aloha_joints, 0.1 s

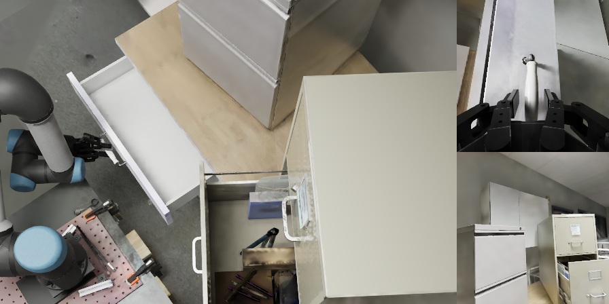R joints -124 -34 134 -190 -157 165, 295 265 -82, 76 -52 -39, -46 0 -89, 34. Camera 196 -540 1645, 22 30 -93, 80 -60 0
[-2.172, -0.586, 2.332, -3.318, -2.742, 2.881, 0.40]

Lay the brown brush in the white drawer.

[-2.173, -0.593, 2.335, -3.318, -2.736, 2.881, 0.40]
